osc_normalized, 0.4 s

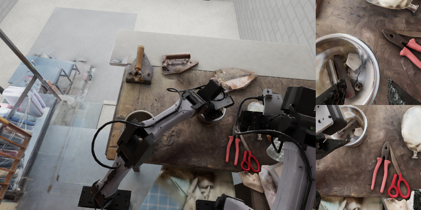R 273 -279 319, 49 2 -87, 1 -100 -1, 94. L 384 -203 161, 25 -60 -76, -92 -40 1, 45. Camera -24 36 894, 49 3 -87, 10 -99 2

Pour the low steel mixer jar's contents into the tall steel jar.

[0.000, 0.000, 0.000, 0.000, 0.000, 0.000, -1.00, 0.003, -0.004, -0.012, 0.006, 0.001, -0.002, 0.06]
